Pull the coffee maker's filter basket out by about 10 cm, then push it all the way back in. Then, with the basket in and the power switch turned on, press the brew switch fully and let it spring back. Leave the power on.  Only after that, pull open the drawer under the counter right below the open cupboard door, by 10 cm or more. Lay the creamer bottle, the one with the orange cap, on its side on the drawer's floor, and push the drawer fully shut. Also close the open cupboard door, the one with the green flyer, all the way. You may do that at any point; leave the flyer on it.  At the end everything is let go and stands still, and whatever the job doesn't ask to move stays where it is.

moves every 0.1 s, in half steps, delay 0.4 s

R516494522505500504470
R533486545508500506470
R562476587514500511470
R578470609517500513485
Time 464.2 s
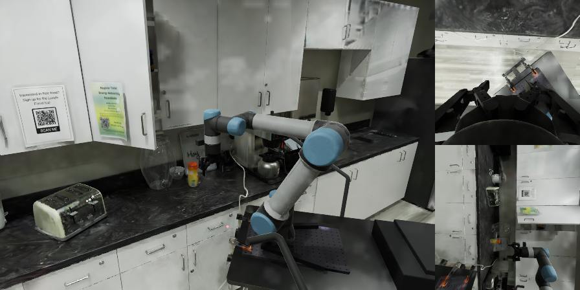C519 R493638544502600501582498557085

R589466624522500517500
R591466622523500515500
R591468622523500515500
R589468624521500516500
R588468622521500516500
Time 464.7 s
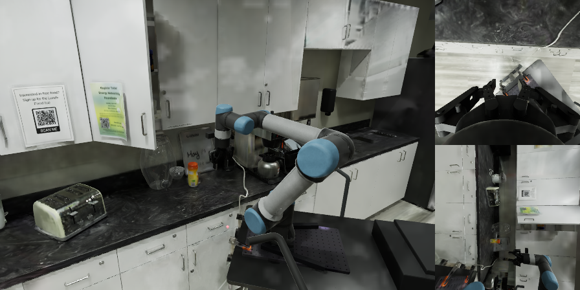C519 R504633560494599511582499557055

R589468624521500516500
R591468622522500517500
R592466620522500517500
R597466617522498517500
R601466615522496517500
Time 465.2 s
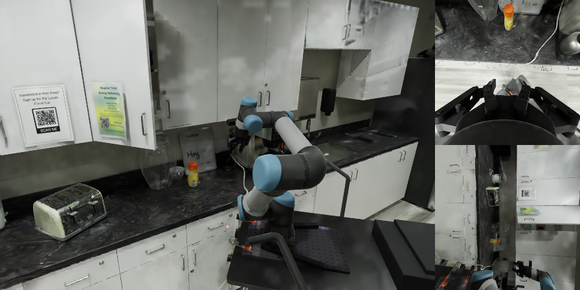C519 R524624588482594528582499557055

R608470610521496519500
R612470608521494519500
R616472601521494519500
R620472597521492519500
R625476590520492520500
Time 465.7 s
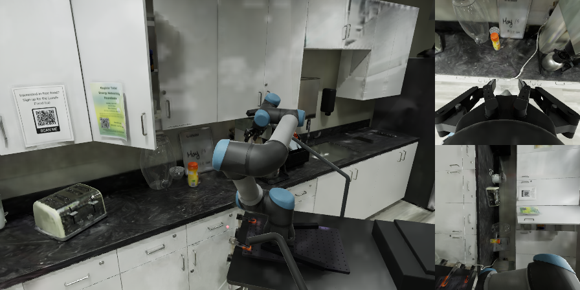C519 R546616615469584544581500558055

R627476587520490520500
R632478581520488520500
R634478575520488520500
R638480573520488520500
R638480570521488519500
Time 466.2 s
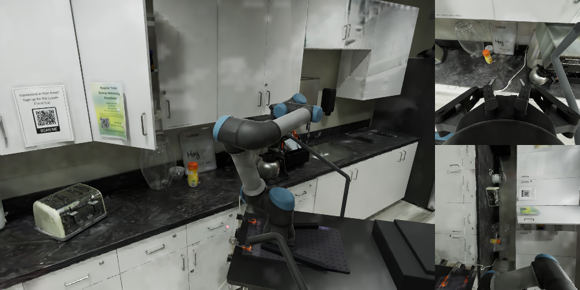C519 R570610636456572554578501562055

R638484570521486519500
R638486570520486520500
R629514575523486525500
R622540581528488529500
R596584578532490534500
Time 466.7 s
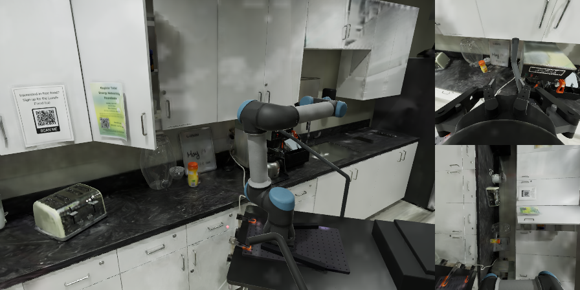C519 R604604655439552560571501571055

R574606574531492536500
R546630565526496535500
R531634561524498531500
R504630544517506521500
R486620532510512513500
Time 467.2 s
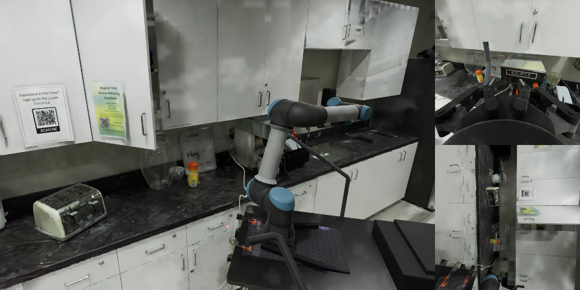C519 R629608671426528561563500577055

R465610523504520505500
R455606526502522504500
R443594532500524503500
R437580537499524502500
R440550542500522500500
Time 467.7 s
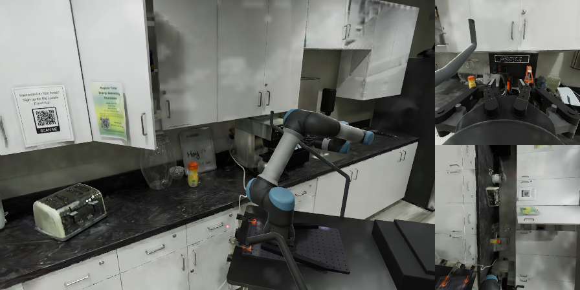C519 R633639684425501566566500575055

R448528541500520500500
R461510535500514500500
R468506526500510500500
R482502514
R492500504
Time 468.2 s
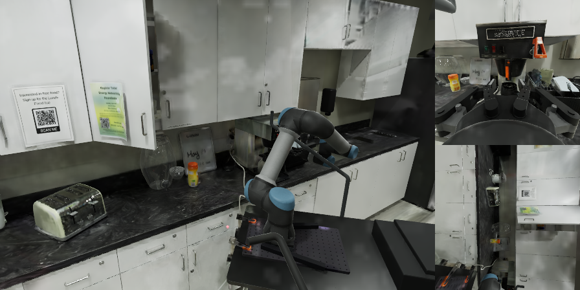C519 R621658692438500578578500562055

R497498498
R497498498
hold
hold
hold
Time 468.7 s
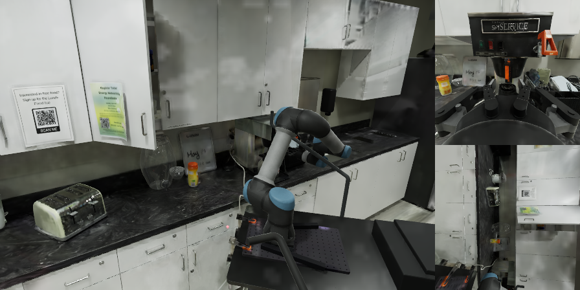C519 R617659696442500582582500558055

R494498511499502502500
R490498520
R482498534
R478500541
R476502545
R478502539
R483504525
R489506517
R496506509500502500495
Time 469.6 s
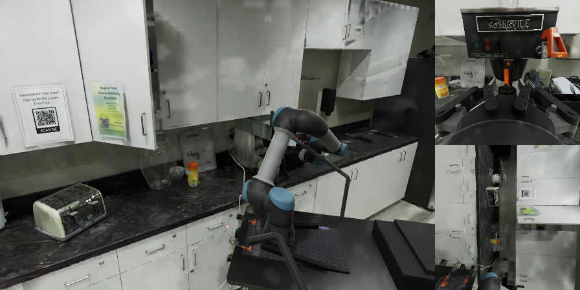C519 R613658702443500582582500557055

R499506504500502500495
R502506501500500500489
R501504498500500500494
R502504497500500500489
R504504498499500502494
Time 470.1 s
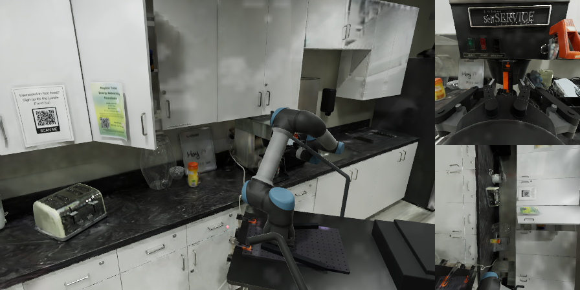C519 R611657707444500583583500556052

R505502496500500500489
R505502496500500500494
R506504495500500500488
R504502495499500502493
R504502491500500500467
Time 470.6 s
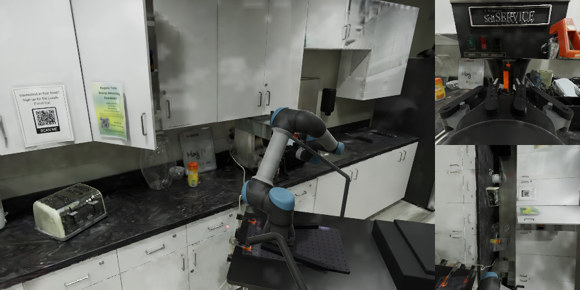C519 R611658706444500583583500556039

R504502488500500500470
R510502480500498500470
R515502474500498500470
R524502458
R532502449
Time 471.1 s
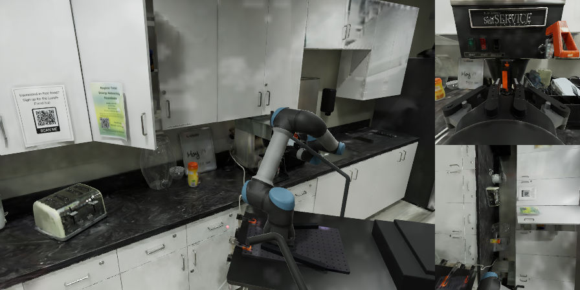C519 R612658705444500583583500556030

R538502441
R539502439
R536502442
R534502445
R523502460
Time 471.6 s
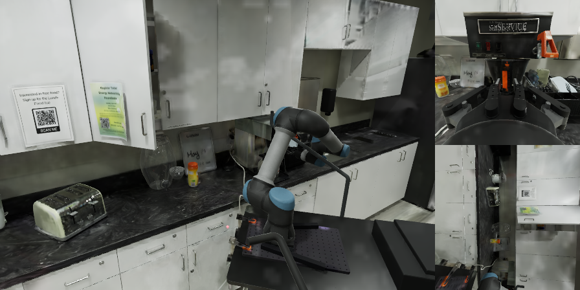C519 R617658698444500583583500556030

R516502472
R505502486
R500502493
hold
hold
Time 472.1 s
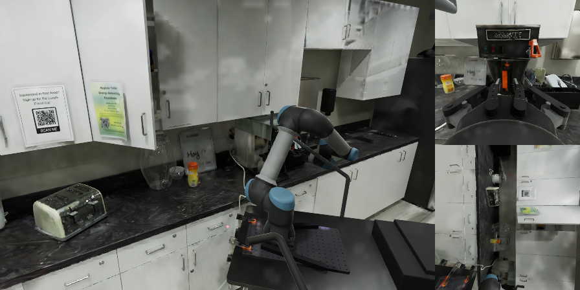C519 R625658686444500583583500556030

hold
hold
hold
hold
R492502507
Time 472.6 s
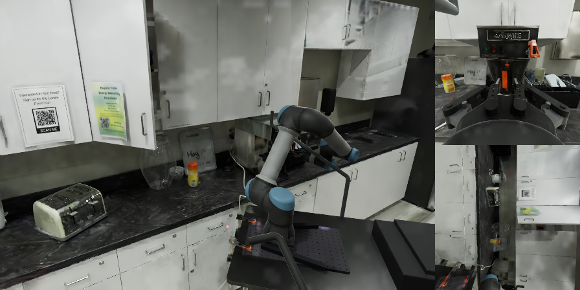C519 R626658685444500583583500556030

R485502516
R470502540
R459502557
R451502568
R451502568
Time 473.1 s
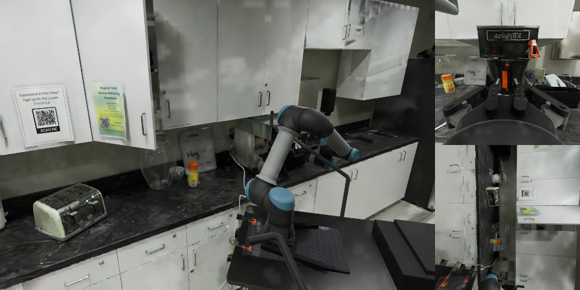C519 R625658686444500583583500556030

R456502562
R460502552
R473502535
R481502521
R490502510
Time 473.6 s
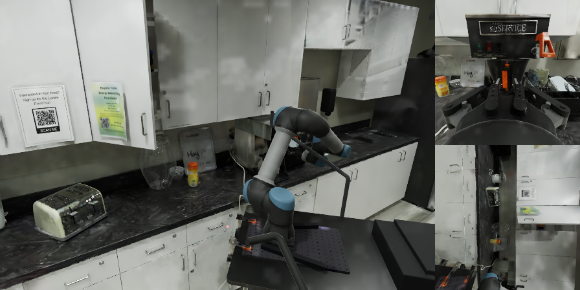C519 R617658697444500583583500556030

R494502505
R496502502
R496502502
R496502502
R496502502
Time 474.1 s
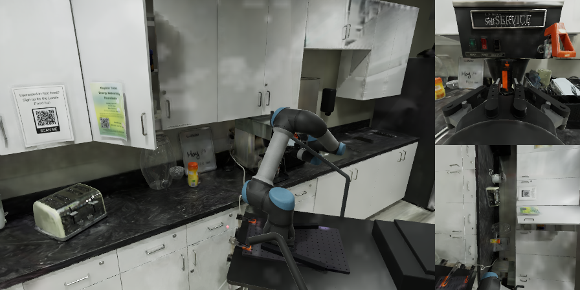C519 R612658705444500583583500556030

R496502502
R496502502
R496502502
R495502504
R494502505
R492502507
R492502507
R494502505
R494502505
R494502505
R494502505
R494502505
R494502505
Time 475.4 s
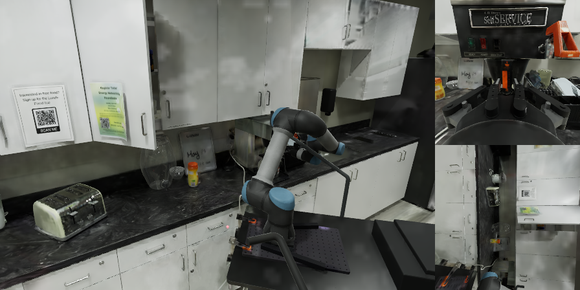C519 R612658706444500583583500556030

R494502505
R495502504
R495502504
R495502504
R495502504
R495502504
R494502505
R494502505
R500500500
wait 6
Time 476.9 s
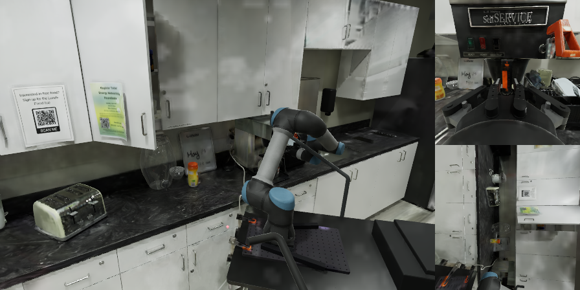C519 R611658706444500583583500556030

hold
R500500500500502500516
R499500502500502500516
R500500500500502500516
R501500498500500500510
R509502484
R518504473500498500500
R525498461501490498500
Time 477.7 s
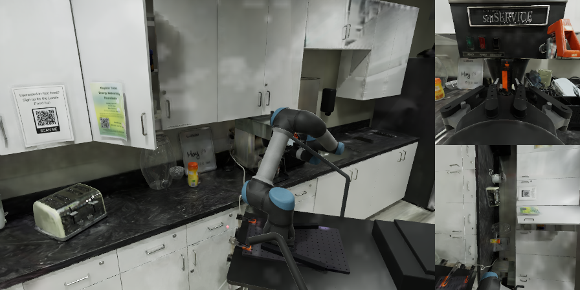C519 R611658707444500583583500556041

R526490459502482497500
R517470458505472494500
R508458460507466490500
R494444465514464485472
R486440469521464483472
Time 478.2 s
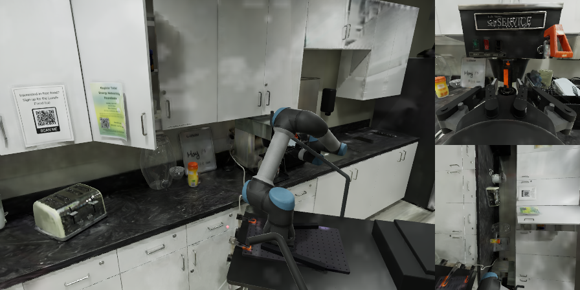C519 R614657702441500580580499559046

R478442476521472473473
R472448481518480466487
R470458487512488458500
R473464489507492458500
R478476493497494455500
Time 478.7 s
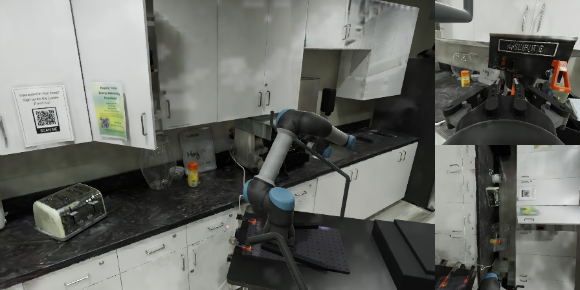C519 R613646694421500562561483578024

R480482497494496452500
R483492502488496456500
R488496503488496460500
R492500504489496472500
R493500502493498480500
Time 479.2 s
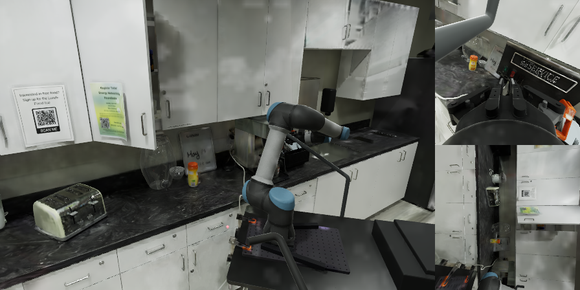C519 R607637691419524554543461581018

R496498502497500490500
R498498499
hold
hold
hold
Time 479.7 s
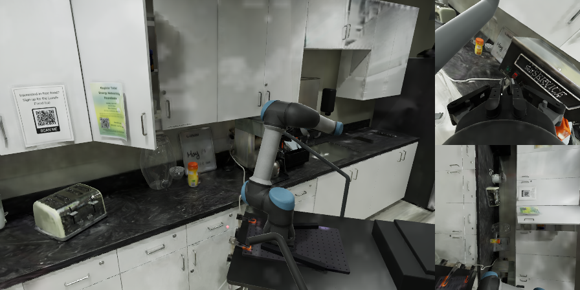C519 R605637692427548549530458586018

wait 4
R497498500
R497498500
R496496502
R494498501
R493498502
R494498501
R495496504
R495496504
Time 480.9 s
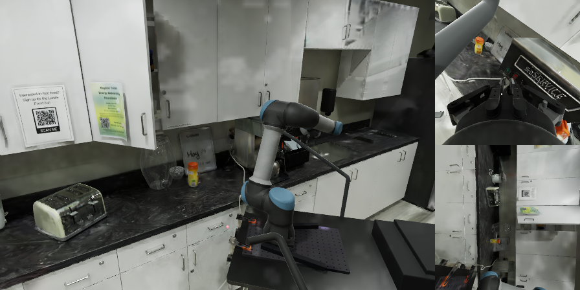C519 R604637692428549549530458586018

R494496505
R496498505
R496498505
R496496505
R496498505
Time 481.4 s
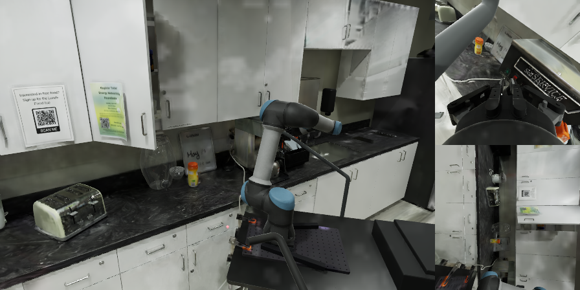C519 R603636693428549549530458586018

R498498506
R497496508
R497498508
R496500505
R499502504
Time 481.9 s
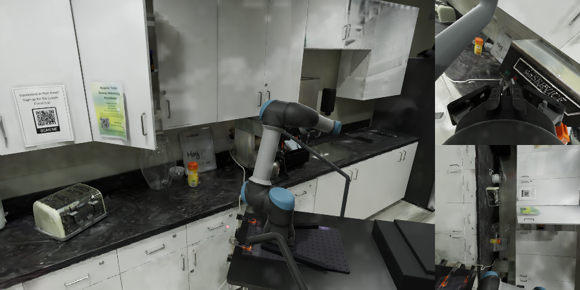C519 R603636693428549549530458586018

R498502506
R499502504
R498502503
R498502503
R498502503
R498502503
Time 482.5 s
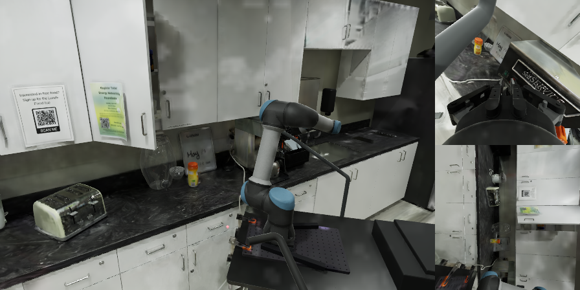C519 R602635694428549549530458585018

R499504502
R499504502
R499504502
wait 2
R505502496
R510502490
R524504495
R536506502
R537510511
R530512513
R516510512
R510506510
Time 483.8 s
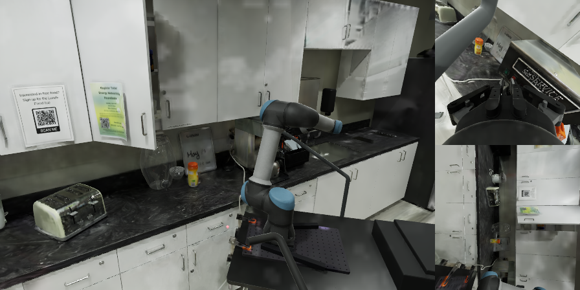C519 R605635693428548549530458586018

R504504505
R503504502
R502504501
R503504500
R503504500
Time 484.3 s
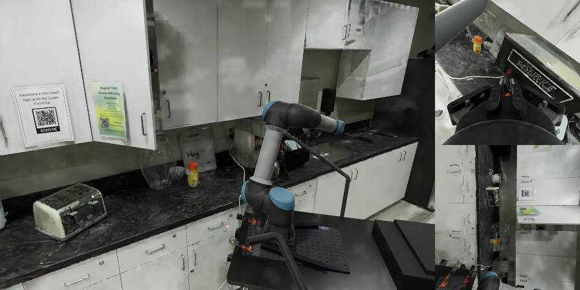C519 R609637696428549549530458585018

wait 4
R500500503
R499498504
R499498504
R496496505
R496496505
R494496505
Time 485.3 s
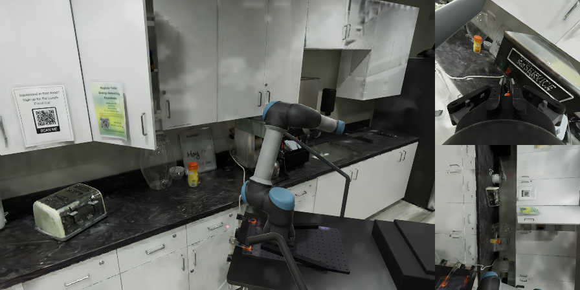C519 R609637696428549549530458586018

R495498504
R494496505
R495496506
R496496505
R496498505
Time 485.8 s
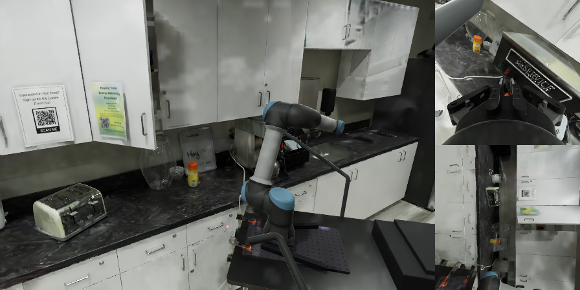C519 R609637697428549549530458586018

R495498504
R495498504
R495498504
R495498504
R495498504
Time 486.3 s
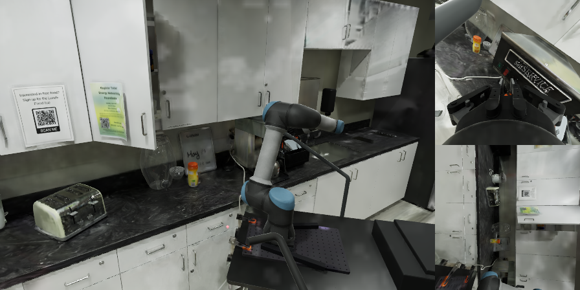C519 R609636697428549549530458586018

R500500500
hold
hold
hold
hold
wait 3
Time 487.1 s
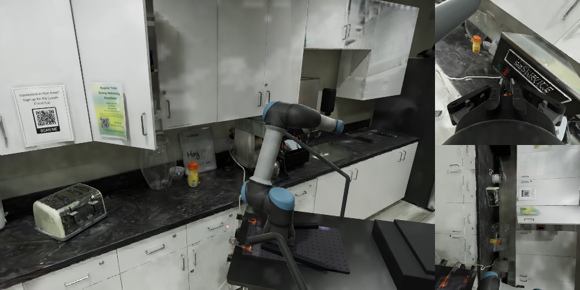C519 R609636698428549549530458586018

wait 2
R510490493
R524478485
R546458470
R560442458500502497500
R574420436498506493500
R581406423497510490500
R562390409494514485500
R538386403491518483500
R487386402485524481500
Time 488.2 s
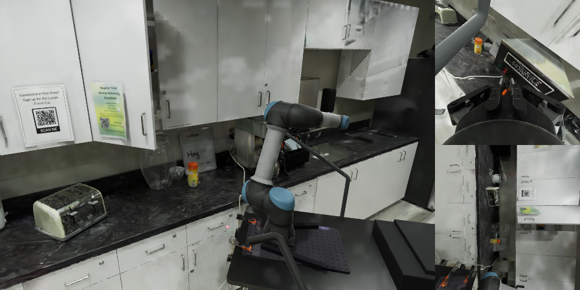C519 R617629692428549549530458586018

R454394405483528479500
R412422408485524481516
R394446412487520480516
R375492420494510485516
R369516428500504487500
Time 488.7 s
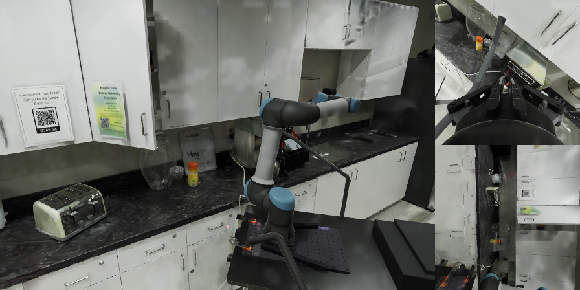C519 R624605672441561554537461584018

R365536433504498491500
R363538436506498489500
R364542437504498491500
R364544437503498490500
R369546435504498491500
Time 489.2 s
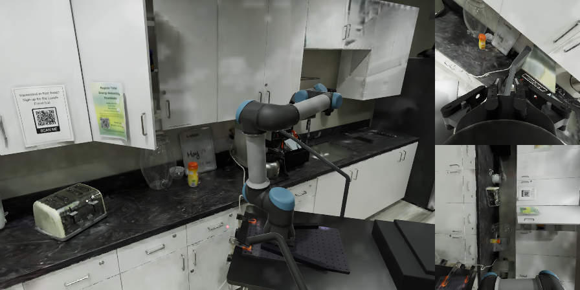C519 R599600655455570555541461583034

R369548435506496489500
R371554435504496491500
R371556435504496491500
R376562435504496491500
R376566435506496489500
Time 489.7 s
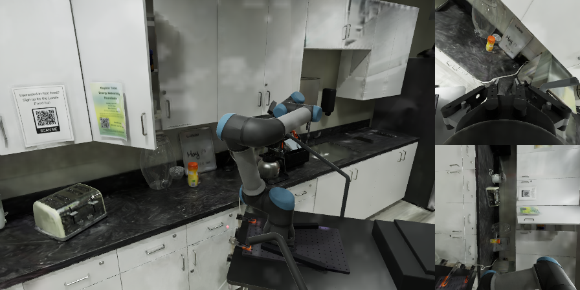C519 R568609641459571557536455582034

R379570435506496489500
R381574435506496489500
R386578436506494489500
R387582434506494489500
R389584435506494489500
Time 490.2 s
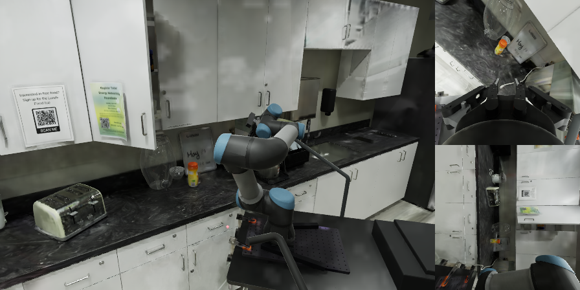C519 R539622626462572558529450581034

R390588434504494491500
R393592436504494491500
R394592434506494489500
R393592436504494488500
R394592434504492488500
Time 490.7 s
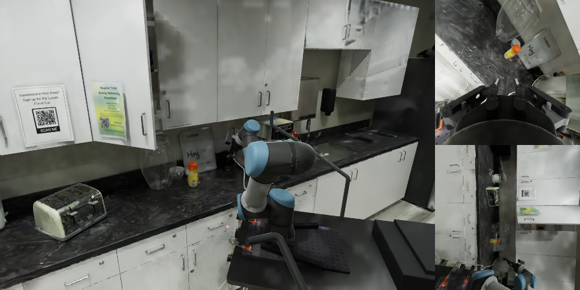C519 R512640612465572560521443580034

R396594436504492488500
R397592434507494488500
R397592434507494488500
R400592434510494487500
R403592433510494487500
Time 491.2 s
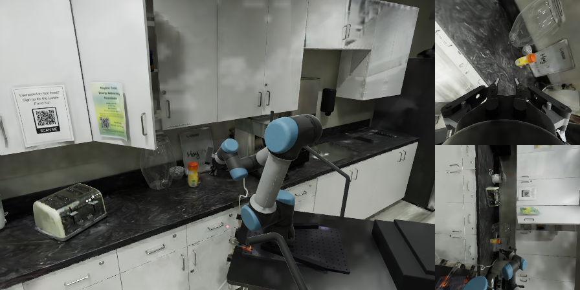C519 R487660597468572561511439578034

R405594433513494487500
R408594430514496485500
R411596429515496484500
R415598427518496483500
R417600427519494482500
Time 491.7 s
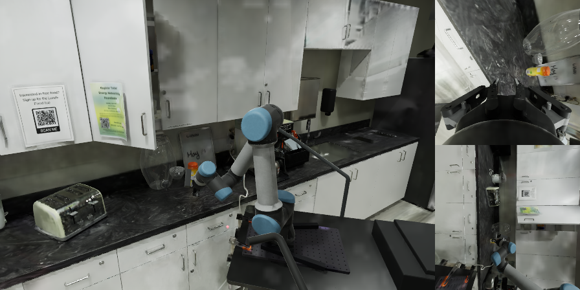C519 R463681582472571564500433574034

R420602424520496480500
R421600425520496480500
R423602423522496481500
R424602425522496481500
R426606429523498483500
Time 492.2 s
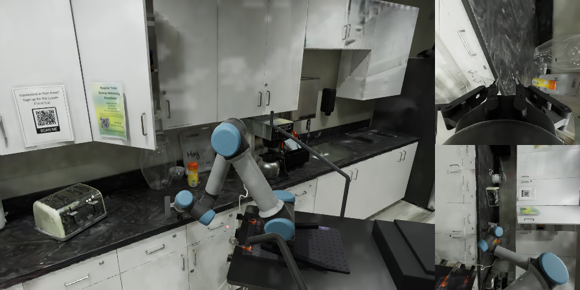C519 R442704565478566572488425565034

R427610437524500485500
R441612462526502492500
R454610485527506501500
R471594505525508507500
R478580509523508510500
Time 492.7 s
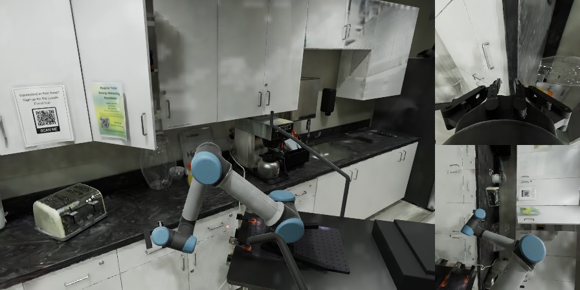C519 R424728548485555582474418551034

R486558509517506508500
R490546507514504505500
R495522506506502502500
R499510504
hold
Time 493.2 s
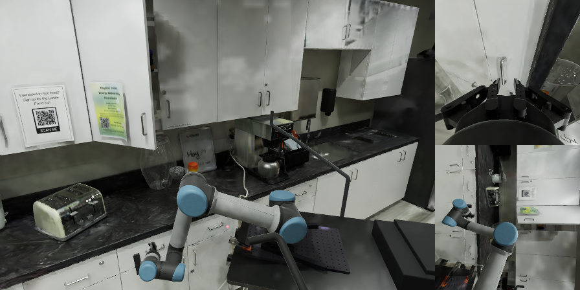C519 R415750545488538592478409535034

R500496503
R500496503
R500498503
R500498503
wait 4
R502500507
R503502515
R500508533500500500490
R499518544500500500490
R497520540501500498485
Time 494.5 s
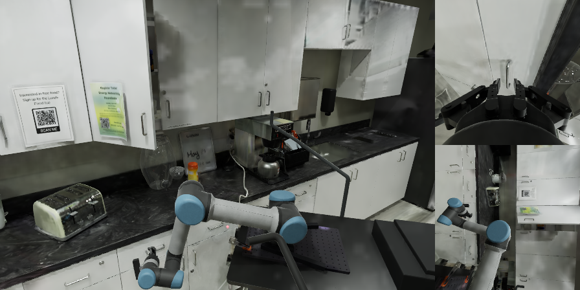C519 R414754546489534593480407532034

R499518532501500498495
R499512517498500499491
R500510513
R501508506498500499493
R499504504
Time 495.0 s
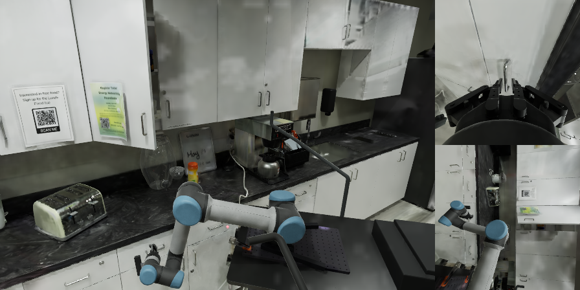C519 R413756553488534593480407531021

R502504501500500500495
R501504498
R502502497500500500495
R502500497
R505500494503500500490
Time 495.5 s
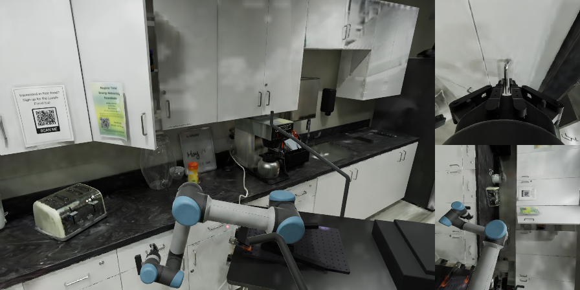C519 R413757555489535593480407532012

R507500490502500501492
R513500480502500501492
R519500472500500500492
R531500453
R539500439
